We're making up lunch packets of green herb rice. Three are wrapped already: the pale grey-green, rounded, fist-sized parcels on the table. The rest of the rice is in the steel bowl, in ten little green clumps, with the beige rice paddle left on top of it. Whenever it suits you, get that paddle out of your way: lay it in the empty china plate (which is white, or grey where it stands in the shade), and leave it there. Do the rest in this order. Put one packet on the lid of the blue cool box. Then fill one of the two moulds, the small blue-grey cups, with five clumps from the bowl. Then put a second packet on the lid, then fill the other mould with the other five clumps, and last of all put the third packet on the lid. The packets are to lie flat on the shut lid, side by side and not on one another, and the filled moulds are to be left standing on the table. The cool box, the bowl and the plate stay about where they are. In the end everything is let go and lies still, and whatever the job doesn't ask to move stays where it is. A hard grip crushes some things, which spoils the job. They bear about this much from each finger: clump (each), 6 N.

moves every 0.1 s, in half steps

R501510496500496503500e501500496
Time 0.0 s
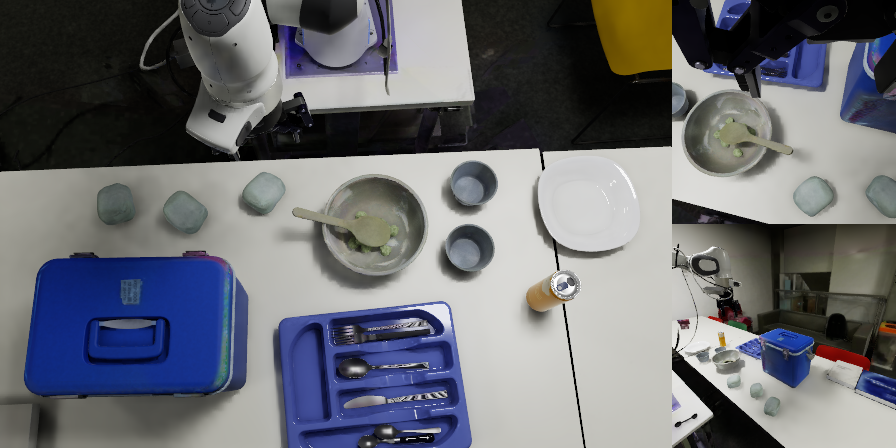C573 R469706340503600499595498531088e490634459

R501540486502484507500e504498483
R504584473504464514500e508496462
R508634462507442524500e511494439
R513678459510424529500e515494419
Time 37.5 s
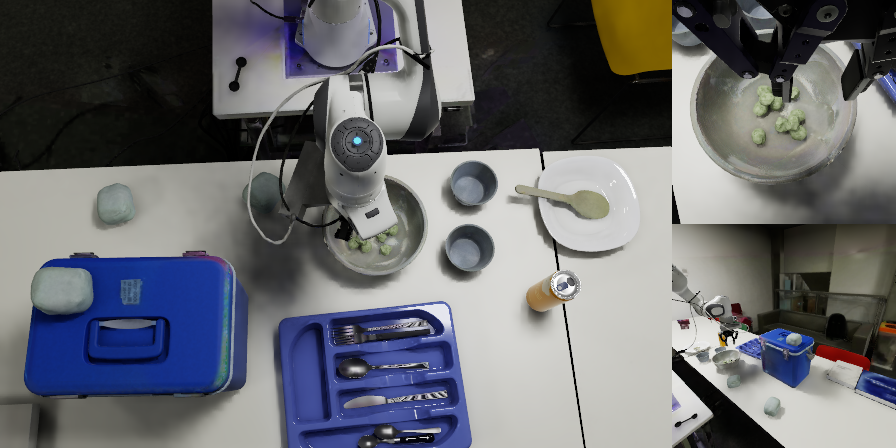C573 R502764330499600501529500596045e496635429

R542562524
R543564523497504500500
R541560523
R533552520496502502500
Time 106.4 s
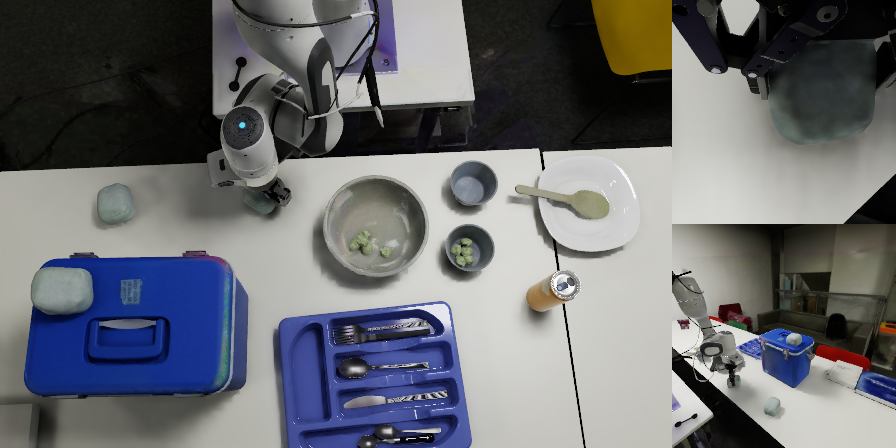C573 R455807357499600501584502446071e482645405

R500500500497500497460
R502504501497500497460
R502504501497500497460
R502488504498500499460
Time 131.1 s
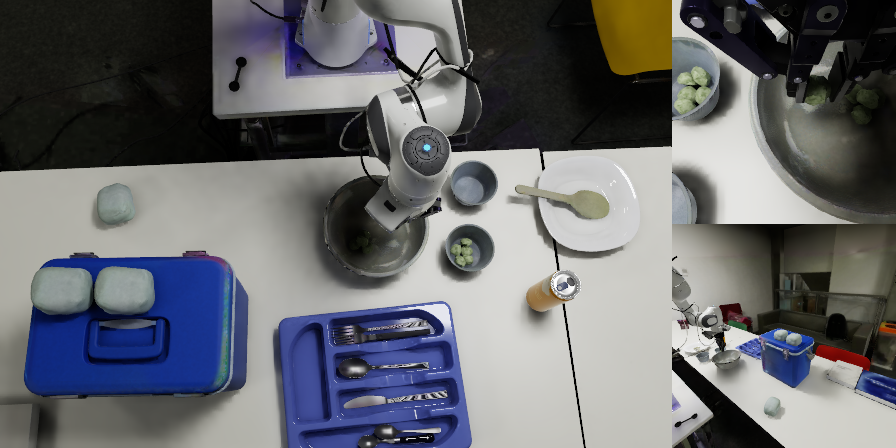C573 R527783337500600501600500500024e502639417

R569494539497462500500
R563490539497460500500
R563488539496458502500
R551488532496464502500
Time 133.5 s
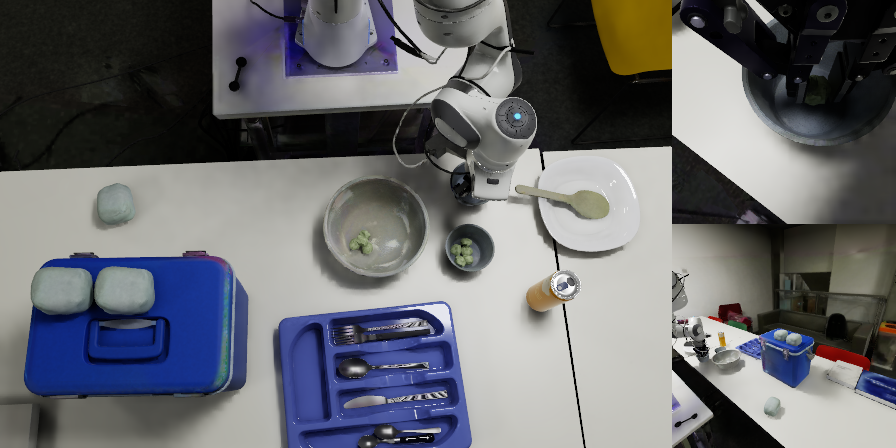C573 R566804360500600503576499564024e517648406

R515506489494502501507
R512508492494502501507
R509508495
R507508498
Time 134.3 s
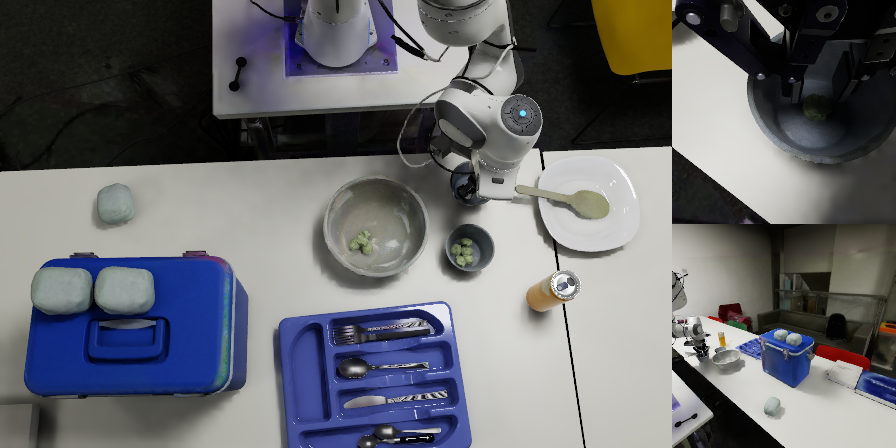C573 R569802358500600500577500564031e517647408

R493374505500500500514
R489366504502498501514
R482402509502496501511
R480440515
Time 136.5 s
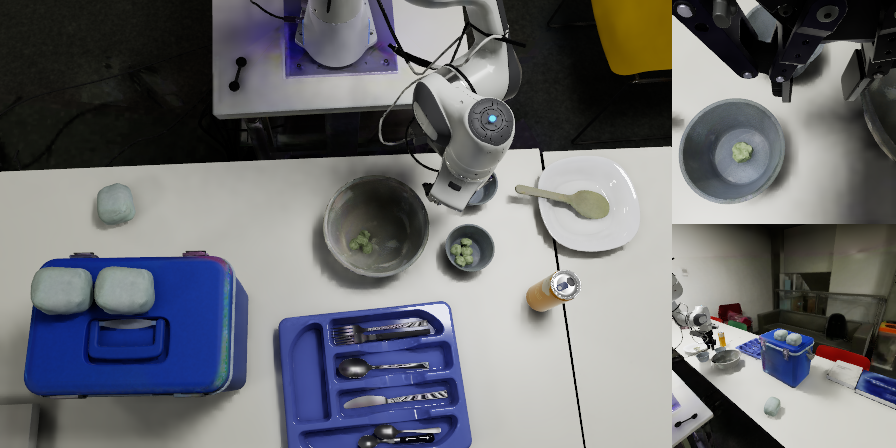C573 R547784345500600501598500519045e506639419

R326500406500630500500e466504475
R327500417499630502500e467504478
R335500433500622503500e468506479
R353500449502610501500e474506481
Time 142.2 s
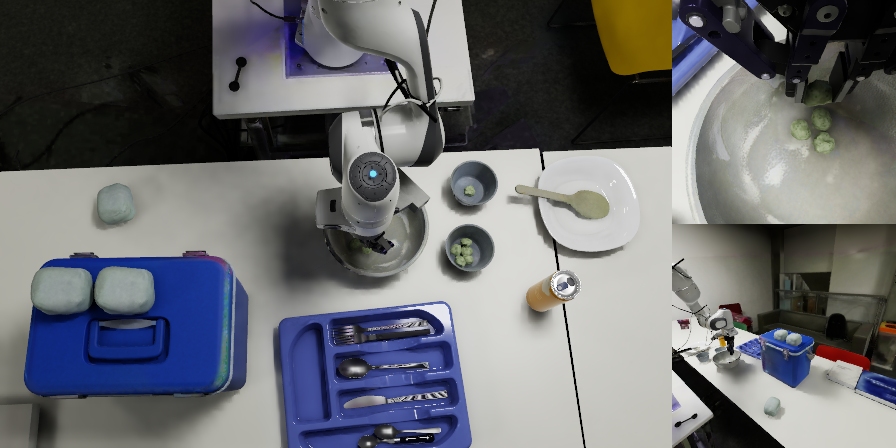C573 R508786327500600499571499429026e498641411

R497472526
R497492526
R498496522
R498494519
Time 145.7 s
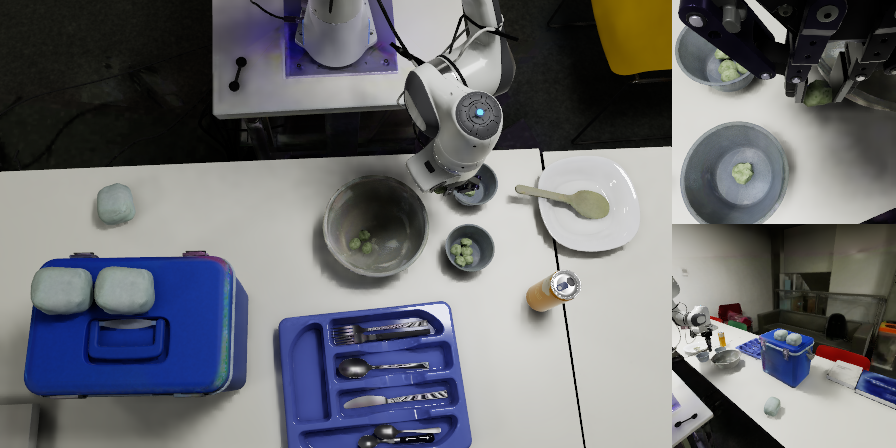C573 R547783352500600503597501476026e506637424

R558492530496470499500
R563498531496470499500
R564502532496466499500
R571506533496464499500
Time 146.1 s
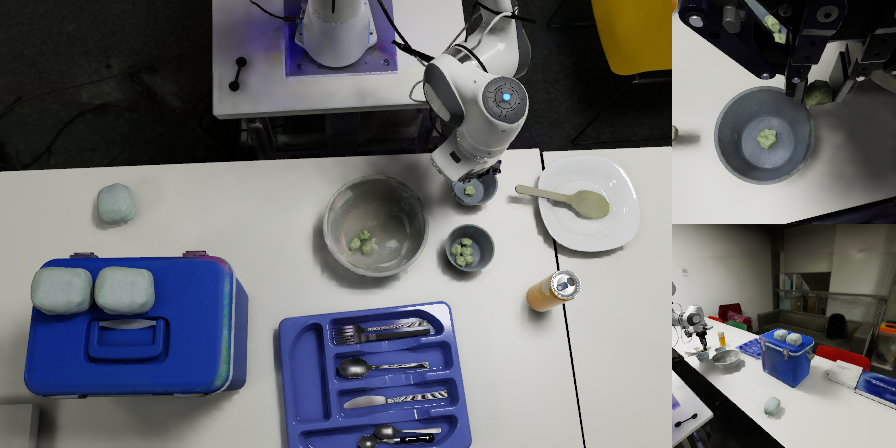C573 R557782358499600502599501490026e508637425

R576526534496472499500
R575546531496480499500
R556574517497490497500
R539594506
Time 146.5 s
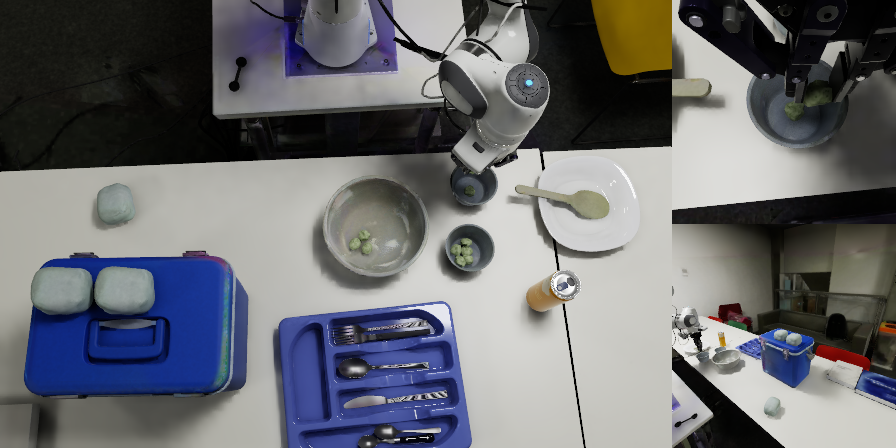C573 R565787364498600501600502500026e511639422

R525580495
R517582488
R516584484
R517562486
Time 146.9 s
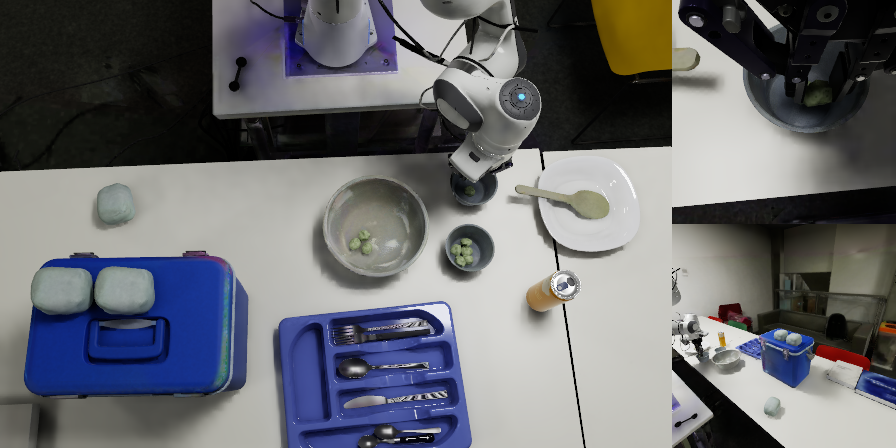C573 R565798364499600502600501500026e515643413

R517544488
R517524488
R516510487
R515506489494500498507
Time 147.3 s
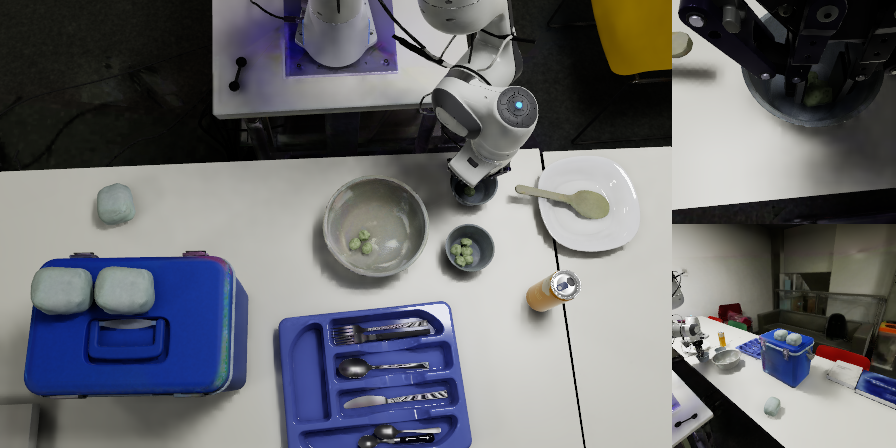C573 R566802364499600502600501500026e517646410

R513508490494500498507
R511508493497500497505
R507508498
R500490500
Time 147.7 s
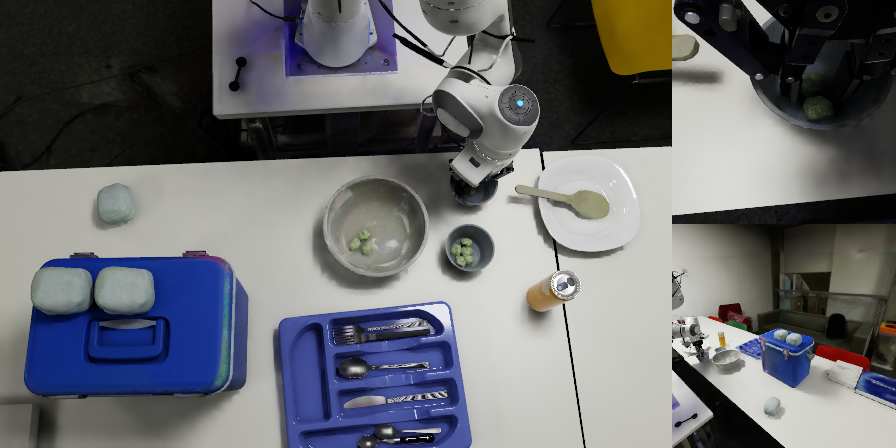C573 R567803363500600500600500500033e518646410

R497472503
R497436503
R496402505
R493384505502500501513
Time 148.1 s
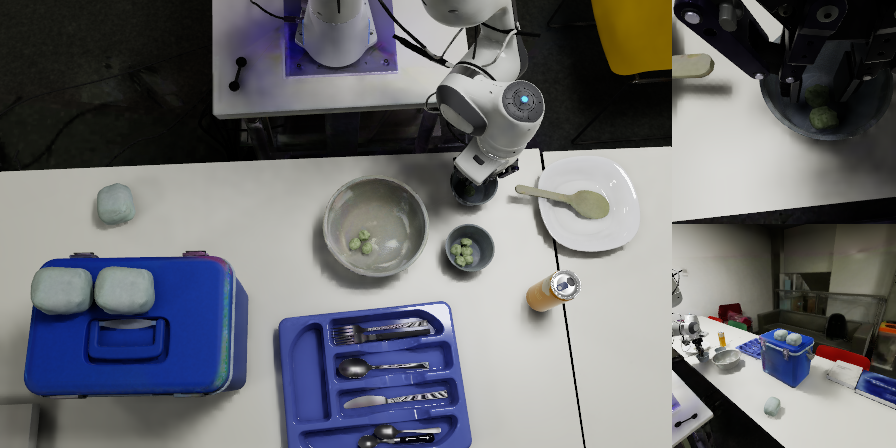C573 R569799362501600500600499499033e516645412

R489378504502498501513
R485410509502496501510
R483444512
R480474518
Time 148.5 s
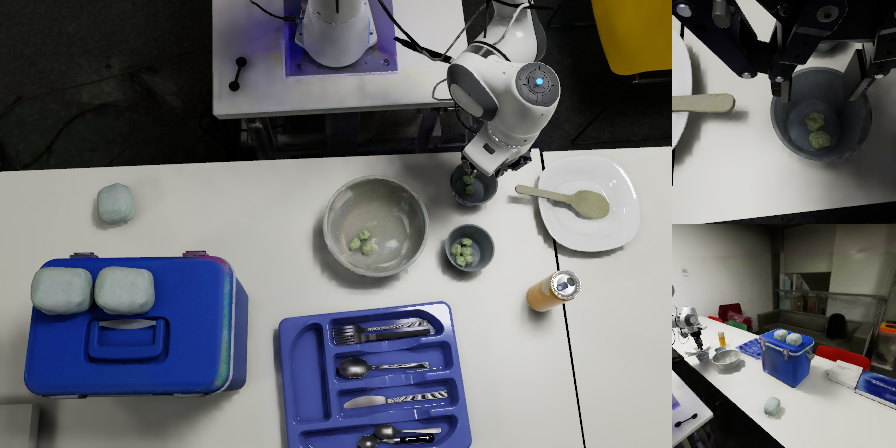C573 R570784361501600498600499499046e512639422

R480490518506496502500
R483494517506498502500
R486494514
R488492511
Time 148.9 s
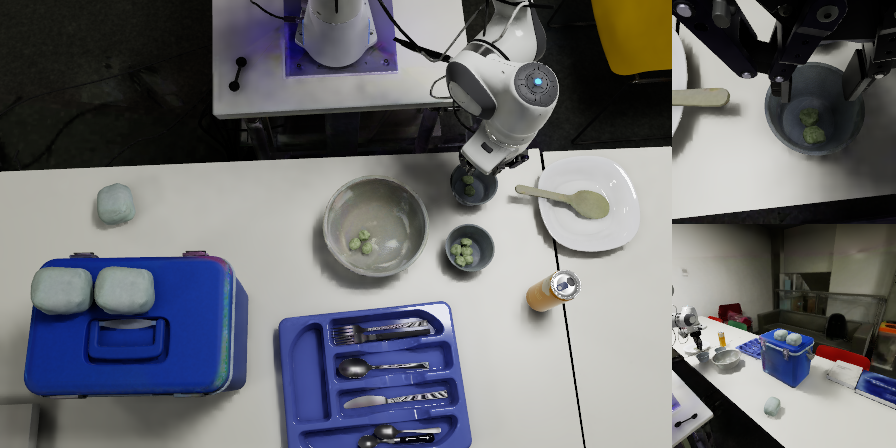C573 R568784362500600500600500499046e511638423

R491492508
R495492503
R499496502
hold
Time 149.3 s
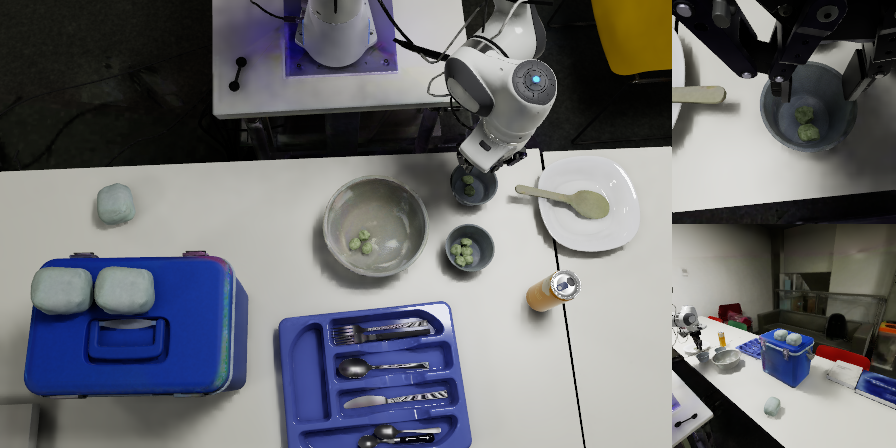C573 R567783363500600500600500500046e510638425

hold
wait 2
R472502474500504500500e495502493
R395504416500518500500e478502482
R290504358500534500500e456502469
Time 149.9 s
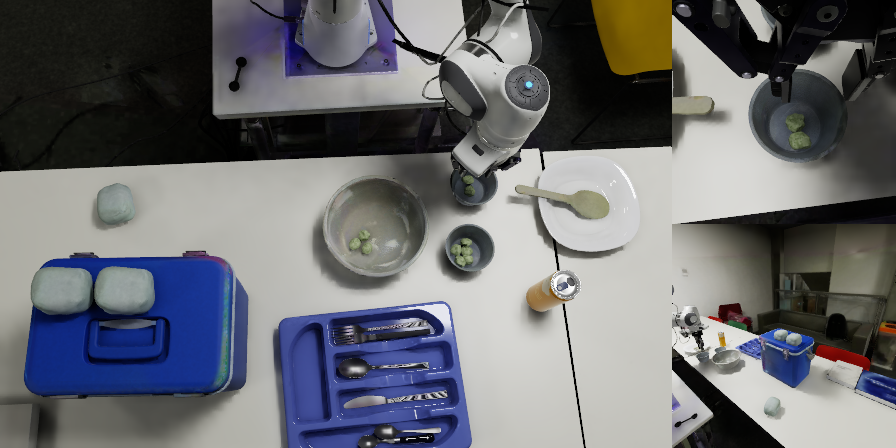C573 R561783358499600500600501495046e509638424

R310504375500528500500e460502473
R253502372500534500500e450502472
R249500399498536499500e449502476
R278498423498532499500e456502482
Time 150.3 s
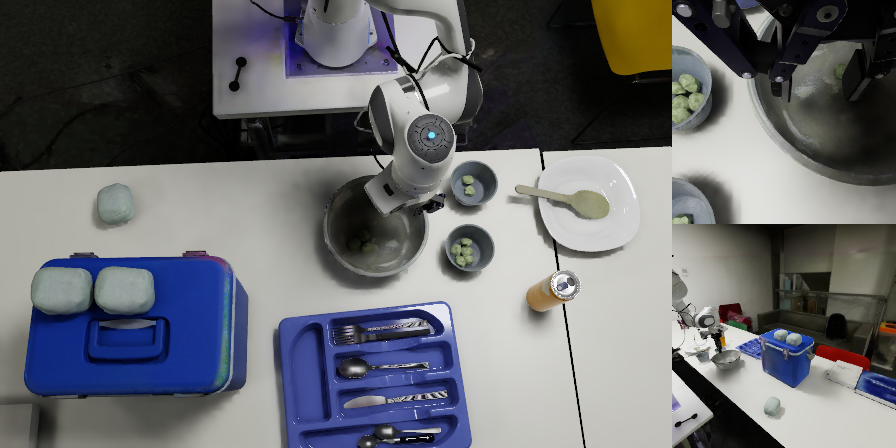C573 R523783340499600501597501477046e501638420

R353498452498520499500e472502487
R437500476498510499500
R495500488
R513502490
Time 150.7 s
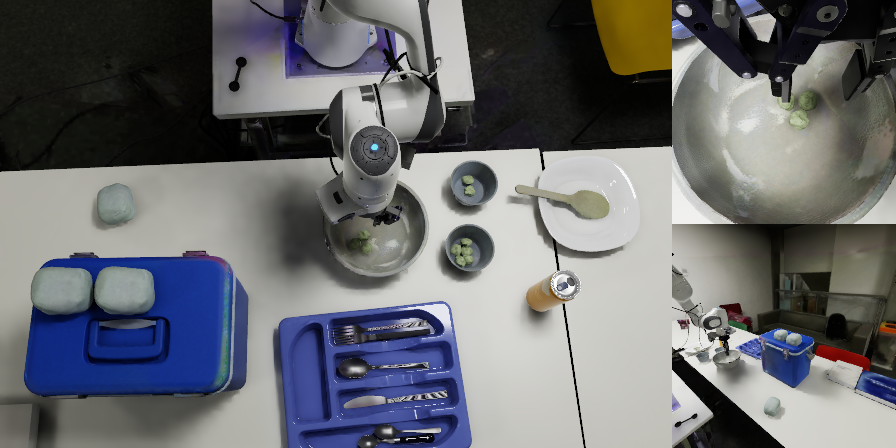C573 R508783336500600501595500470046e498638420

R510502490
R508502491
R505502491
R502502491
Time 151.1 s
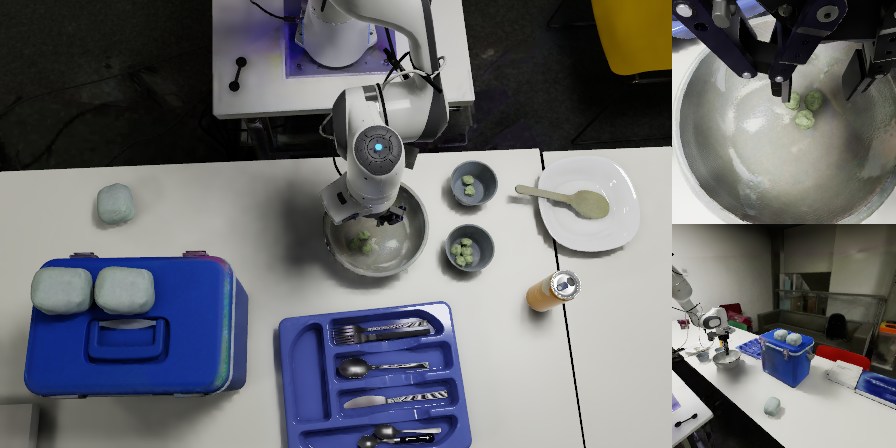C573 R510783336500600500596500471046e498638420

R498504493
R498504496
R500506497
R500506497
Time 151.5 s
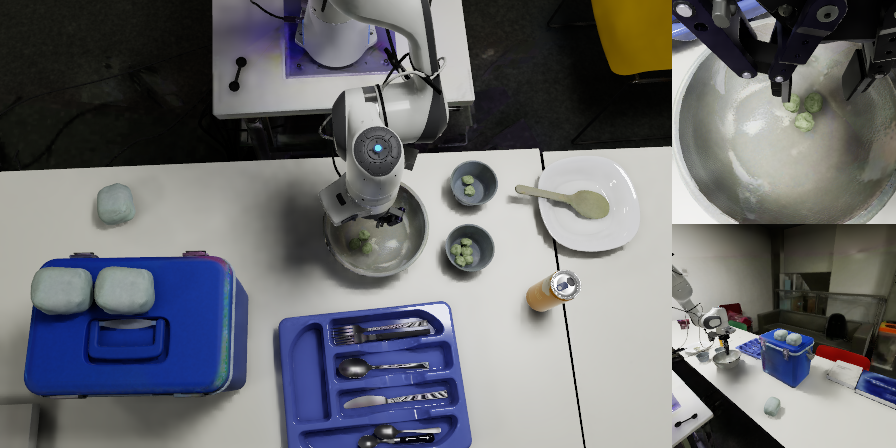C573 R509783335500600500596500470046e498638419

R501504498
hold
hold
hold
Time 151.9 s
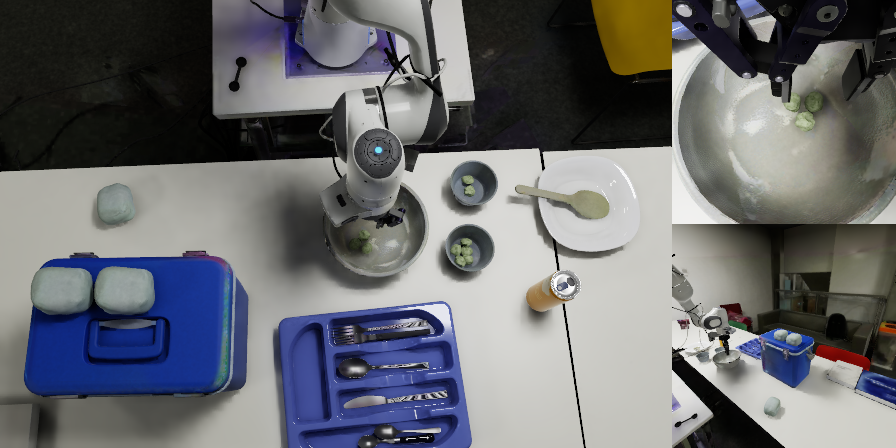C573 R510783335500600501595500470046e498638419

hold
hold
R500522500499498502489
R500546500500498500489
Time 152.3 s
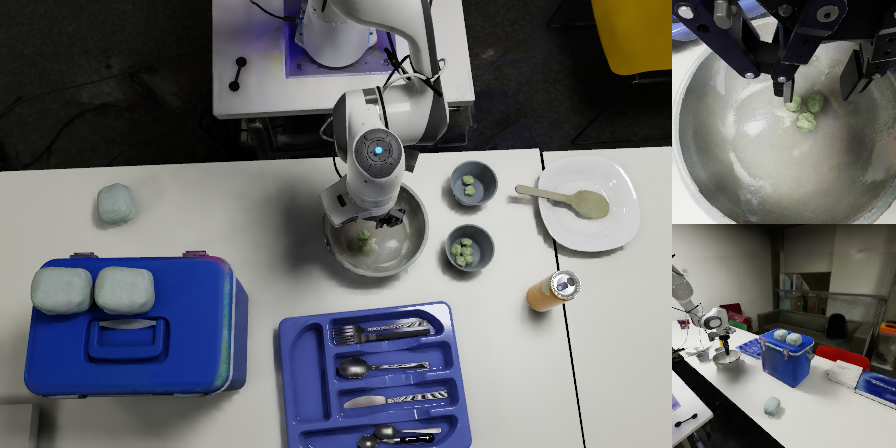C573 R510784335500600500595500470042e498638418

R500576500500498500492
R499596502
R499596502
R499592502
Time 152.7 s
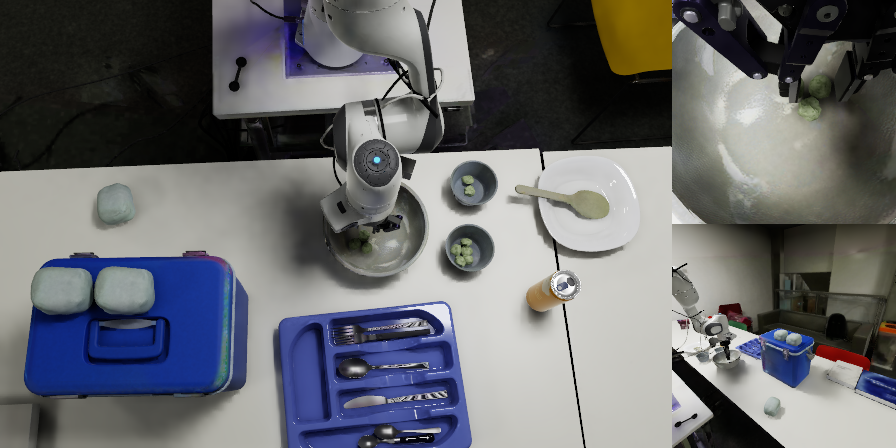C573 R510796335500600500595500470034e500643409

R500586497
R499558494
R501536493
R501514493
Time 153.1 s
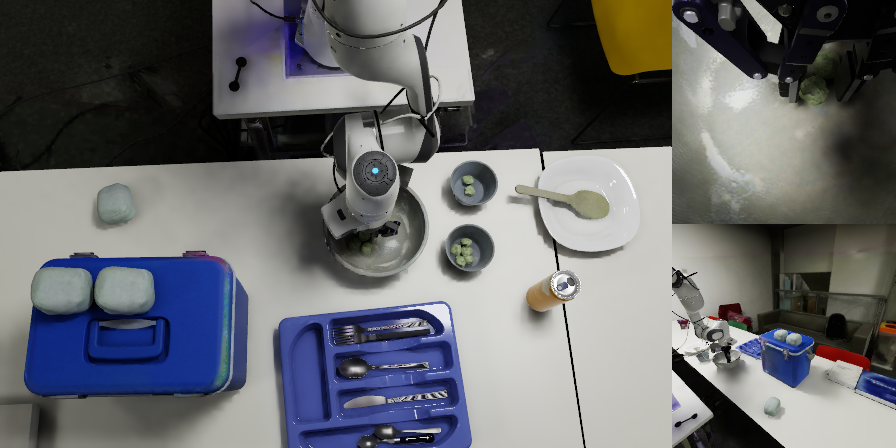C573 R509805335500600501595500470034e501648401

R501502496
hold
hold
R500510500
R500520500
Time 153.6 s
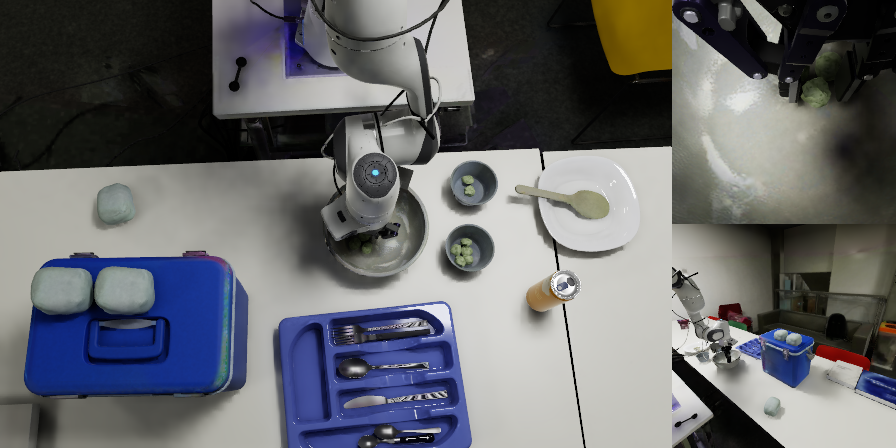C573 R510805335500600500595500470034e501648400

R500520500
R500518500
R500510500500498500489
R500504500500498500489
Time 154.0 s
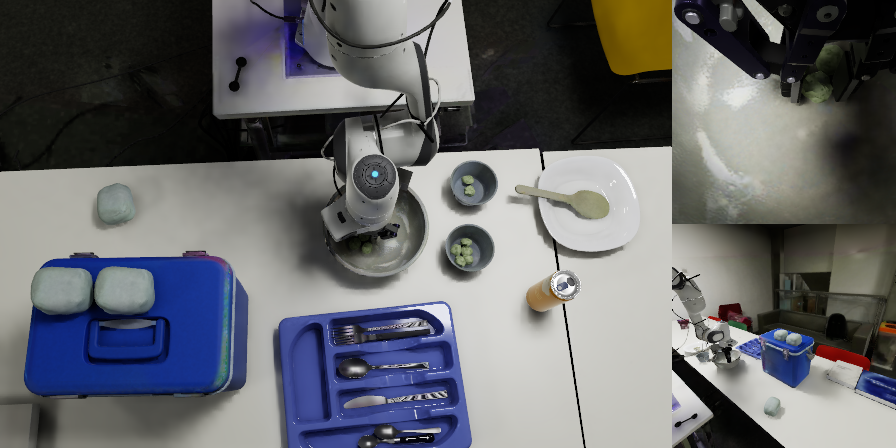C573 R510807335500600500595500470027e501649399

R500500500500500500491
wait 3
R499484504
R498468509
R498424509
R500382510
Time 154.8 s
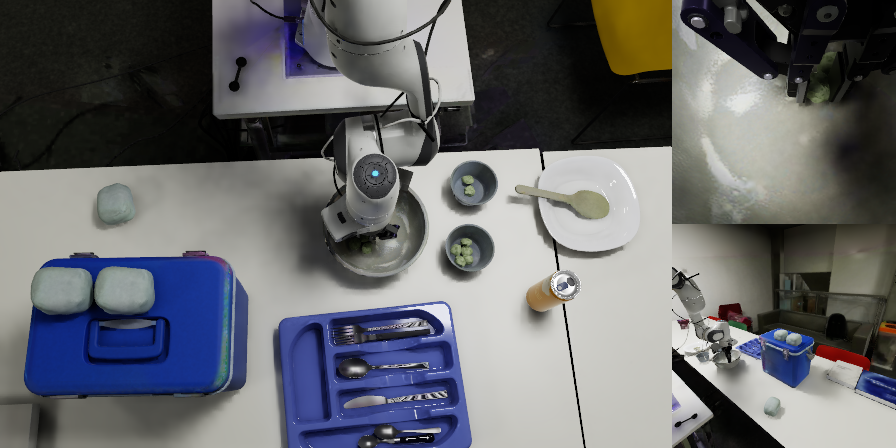C573 R510805334500600499595500470023e501648401

R498354512
R497342513
R496382520
R496426527
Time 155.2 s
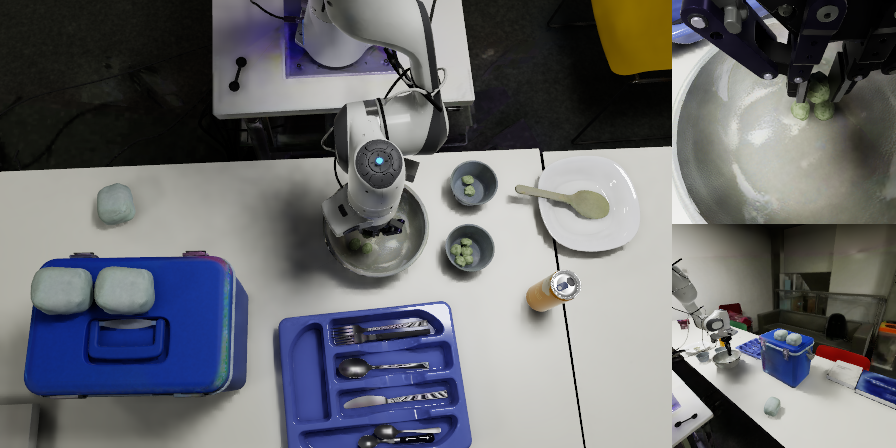C573 R510786331500600498595499470023e499640414

R495468532
R494490529
R495496525
R496494520
